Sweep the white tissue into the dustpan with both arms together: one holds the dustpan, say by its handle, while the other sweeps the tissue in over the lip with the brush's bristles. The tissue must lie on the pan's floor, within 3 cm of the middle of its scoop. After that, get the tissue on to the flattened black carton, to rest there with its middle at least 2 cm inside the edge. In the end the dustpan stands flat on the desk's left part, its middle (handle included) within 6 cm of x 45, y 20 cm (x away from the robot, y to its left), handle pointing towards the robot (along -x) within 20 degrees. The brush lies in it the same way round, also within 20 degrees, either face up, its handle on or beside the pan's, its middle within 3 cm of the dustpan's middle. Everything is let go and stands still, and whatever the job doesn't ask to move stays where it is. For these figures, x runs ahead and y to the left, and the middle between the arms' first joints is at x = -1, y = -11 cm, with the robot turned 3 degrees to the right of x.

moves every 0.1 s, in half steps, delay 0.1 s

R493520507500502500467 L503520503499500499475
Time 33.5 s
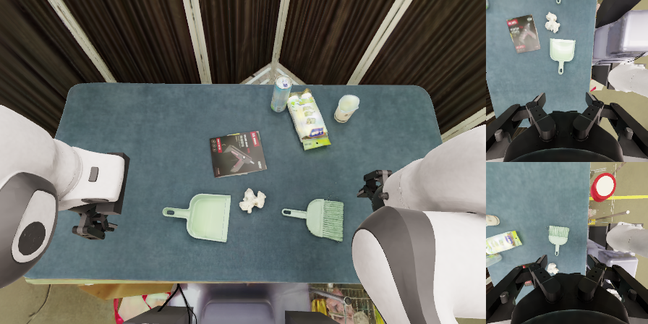C568 R561630274500600500498500400085e557546156 L434629279501600501501501400085e433545160

R483538514500502500467 L507538507497502497475
R475558520500504500471 L509558513499502496478
R474558522500504500480 L512558516499502496488
R475556520500504500489 L511558514500502494500
R474556522 L512556513
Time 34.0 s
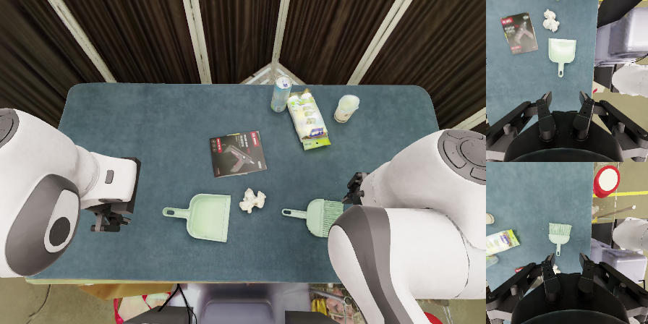C568 R556641277501600500495500400052e557543162 L435640281504600500500500400060e432542166

R474556522501504501500 L509558513502502496500
R474556522 L511558512500504494500
R475556520500504500500 L511558514500504494500
R472558520500506500500 L511558514
R474558522 L514558515502502496500
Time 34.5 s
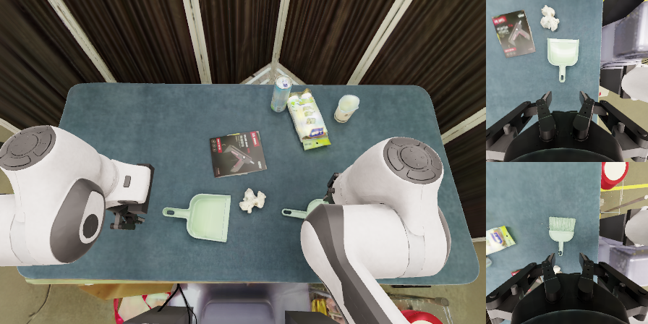C568 R550655282500600500492500400052e556539176 L438655284507600500497500400060e431539178

R474556522500504500500 L512558513500502494500
R475556520 L509558513500502494500
R474554522500504500500 L508554514499502496500
R485534514 L510532510
R488526511 L505528509500502497500
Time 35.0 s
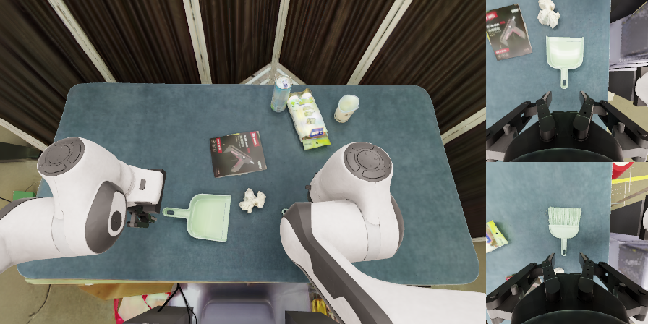C568 R544669287500600499488500401052e555537192 L440669287510599499496499400060e432537192

R488524511500502500500 L505526509
R485532514 L505534509500500497500
R488530511 L505528506
R493518510501502499500 L504516507500502497500
R494514505 L503512506
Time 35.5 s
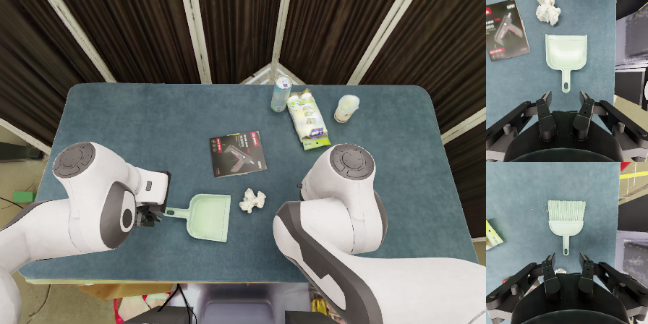C568 R541676289500600499487499401052e554538201 L441676288512599499495500400060e432537200

R494514505 L503514506
R494516505 L504514504
R493514507 L504514504500500497500
R494514505500502500500 L504514504
R496510504 L501510504
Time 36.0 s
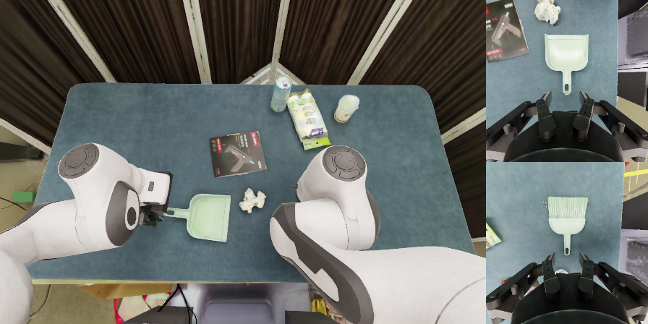C568 R539679290500600500486500401052e554538205 L442679289513599499494499400060e433538204

R500504503 L501504504
hold
hold
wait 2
R504530499 L507526499
R509556497 L511548498
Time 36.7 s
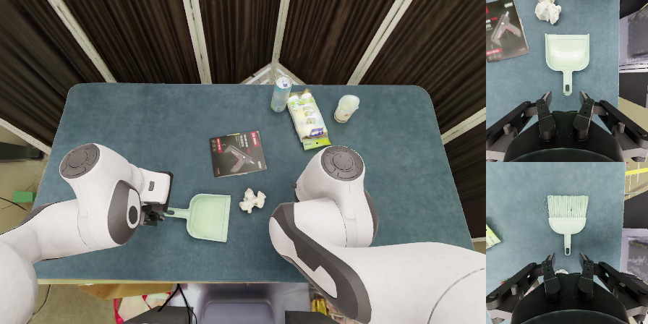C568 R539680290500600500486500401052e554539208 L442680289513599499494500400060e433538207

R511578495 L516568499
R514574498 L516566499
R510564499 L511556500
R506562500 L507552502
R501540501500500500460 L503534503501500499460
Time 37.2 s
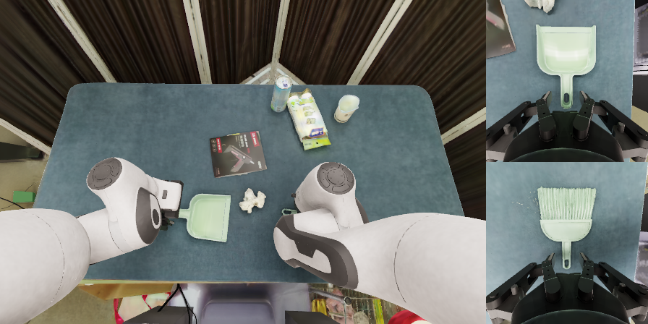C568 R542697289500600500485500401052e555543223 L445695288513599498494499400060e437542222

R500518503500500500460 L503516503501500499460
R498498504501500499460 L501500501501500499460
R500498500500500500461 L500498500500500500460
R500500497500500500470 L500500500500500500462
R501500499500500500479 L500500500500500500471
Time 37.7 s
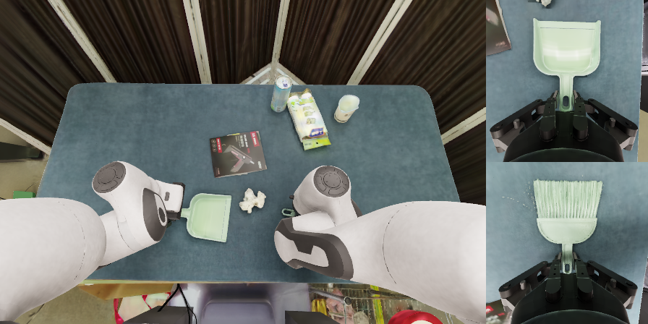C568 R542701289500600500485500401020e556545227 L446699288514599499494500400029e438543226

R501476499501500513479 L500494500501500501471
R501454499503500524479 L500490500501500501471
R499434499506498536490 L500486500
R487436495504496537490 L501484499499498501490
R462442503504494540490 L501484501499496501490
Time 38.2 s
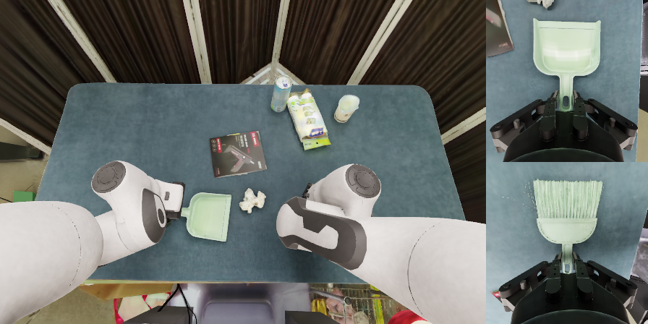C568 R542692289481598502486500401020e557542219 L446697289513599499495500400029e438543224

R456444509506492541490 L503482503500494503490
R452454510504492540490 L503484503500492503490
R454462507504492537490 L503488503500492503490
R459462511503492535490 L504494504500494503490
R460458513503492535490 L503498506500494503490
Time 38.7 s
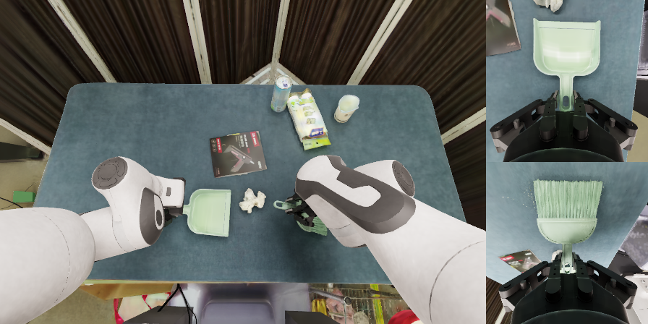C568 R531681291452588503493500400020e556540212 L446694290511599500500500400029e438542222

R463460513502490537490 L503500506500494503490
R466464513502490537490 L501502507500494503490
R470470515502492537490 L503504506
R470472517502492537490 L504504507500496503490
R473472518500492538490 L503502506500494503490
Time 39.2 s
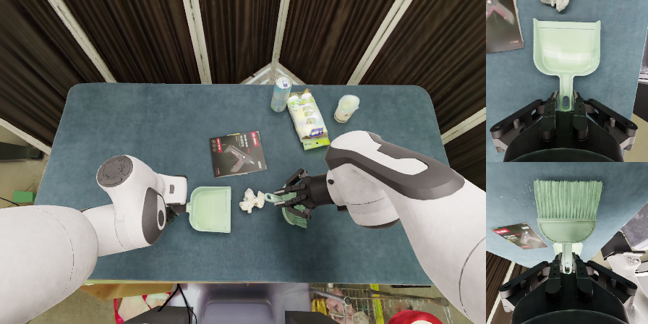C568 R522672294426568499501500400020e560541216 L447694291510600500505500400029e438542222

R475474520499492537490 L503502506500494503490
R487484515501496521490
R487488512501496518490 L501504504501498501490
R480484511499494520490 L501504504501496501490
R482484516498494524490 L503504503
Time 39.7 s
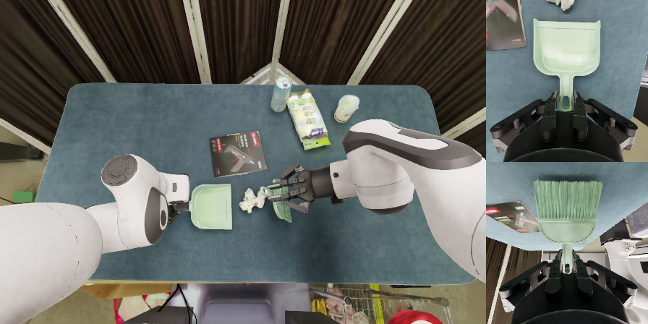C568 R517667297413548494507500400020e566544224 L448695292508600501509500400029e439542224

R497498514500498514490
R501496507499496520490 L500502503
R500492508498496530490 L500506503
R508498512498498532490 L500508503
R518506510499500525490 L500506503
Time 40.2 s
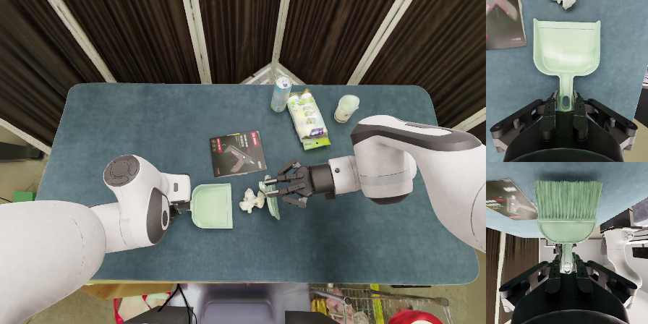C568 R516665300405529490510499401020e573550233 L448696292508600501510500400029e439543225

R513500502499498520490 L501504501
R503496503500498511490
hold
hold
R499496501
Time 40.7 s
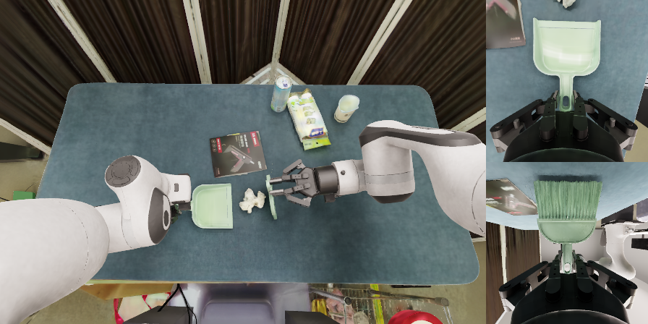C568 R518666300402517490510499401020e579556239 L448697292508600501510500400029e440543226

hold
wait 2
R479498498
R458498496
R438500495
R438502495
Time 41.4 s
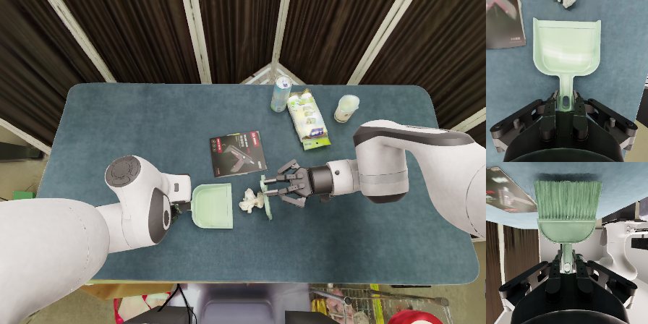C568 R513666299402517489511499401020e578555239 L448697292508600501510500400029e440543226

R442502497
R444502495
R441500495
R441500495
R444496495
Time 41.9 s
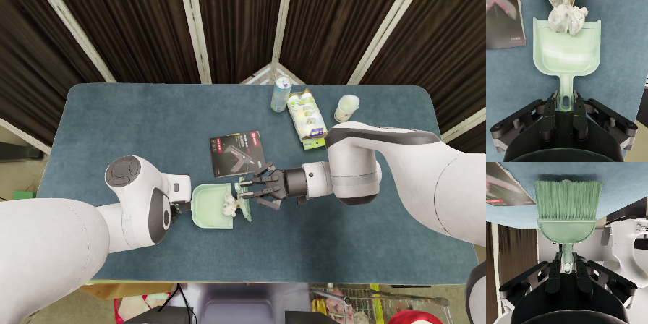C568 R497666298402517489511499401020e572554240 L448697292508600501510500400029e440543226

R449496496
R469496499
R476498501
R479498501
R470500498
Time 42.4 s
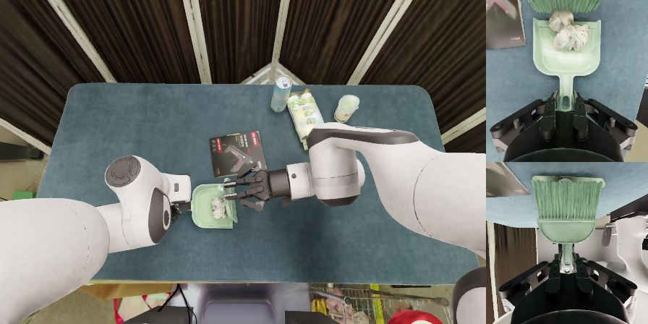C568 R487665297402517489511500401020e568554240 L448697292508600501510500400029e440543226

R476502498
R484500501
R489500502
R484502501
R483502499
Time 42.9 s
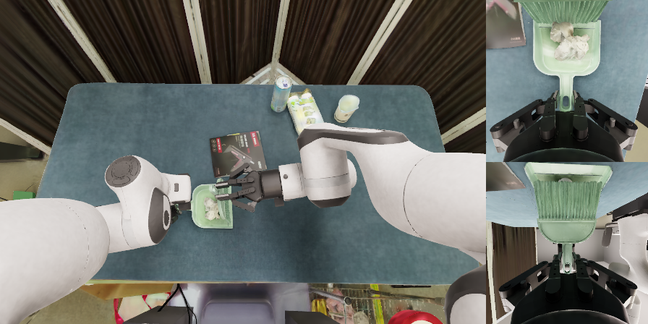C568 R482665296402517489511500401020e567554240 L448697292508600501510500400029e440543226

R484502501
R491502503
R494502503
R497502503
hold
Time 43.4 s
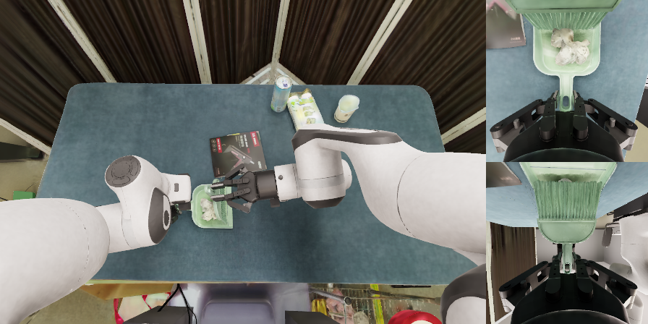C568 R479665296402517489511500401020e566554241 L448697292508600501510500400029e440543226

hold
hold
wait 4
R524486502502500496490 L487486512499498499490
R547470506500500492490 L474470525500496494490
R568462502500494486490 L483464546500488500490
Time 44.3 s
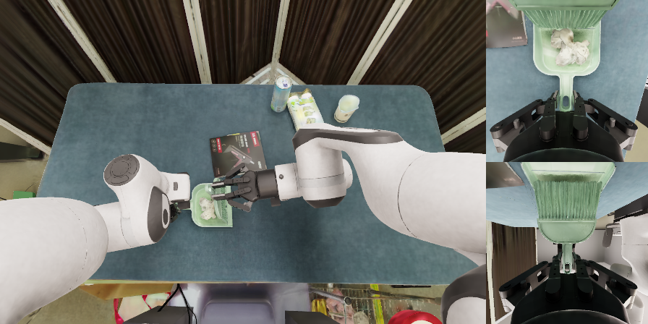C568 R483663297403520490510500400020e566552239 L446694295509600501511500401029e439543226

R567464495501488483490 L501470554498478504490
R556488489502478479490 L525482562497474511490
R549498487504472477490 L525484564497472511490
R541506489505468476490 L521480563494472514490
R541508489505470476490 L525476559494474514490
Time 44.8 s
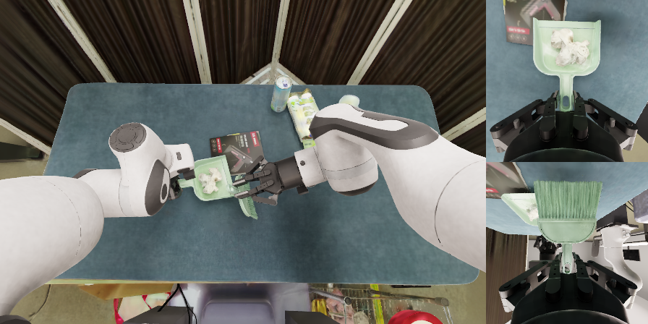C568 R496659296410536476526501403020e565547231 L449689309504600501532500405029e440544228

R541508489506470478490 L527468552489480524490
R543506487508470479490 L524462543486484532490
R543506487509470478490 L524456538482486536490
R540508487509470478490 L527456540483488535490
R540508487511470479490 L523462536482490536490
